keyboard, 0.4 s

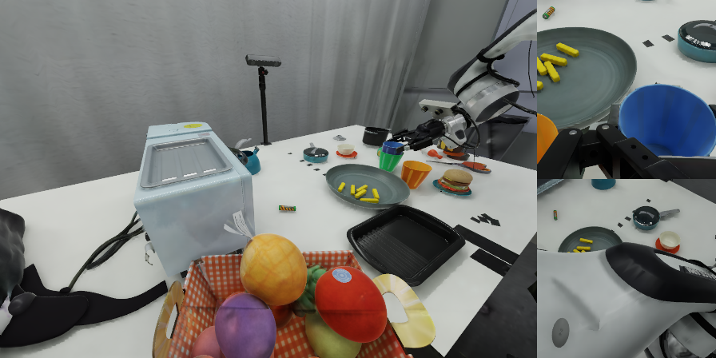R 462 264 668, -90 43 -2, -1 3 100, 72. Camera 361, -1 51 86, 100 2 0

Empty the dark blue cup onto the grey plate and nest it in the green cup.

> x39
